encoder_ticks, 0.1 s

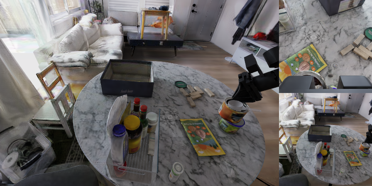R joints -25 127 129 -61 -28 -41, 491 -168 178, 62 23 -75, 40 -92 4, 9. Camera 439 399 516, 59 -51 -63, -62 -78 6
1763,3493,3518,1354,1727,1580,9

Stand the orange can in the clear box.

1860,3480,3601,1281,1784,1667,0
